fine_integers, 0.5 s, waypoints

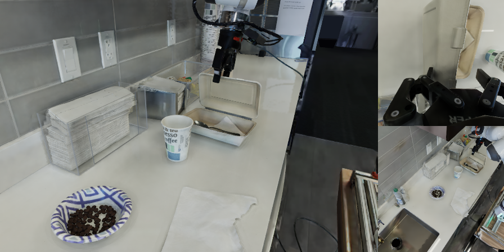R 517 -347 166, 6 23 -97, 1 97 23, 87. Camera 237 459 435, 39 -80 -46, -89 -45 2
51663,-34733,16580,257,30636,3639,8726

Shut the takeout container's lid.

49831,-27871,13296,622,31207,3934,8753
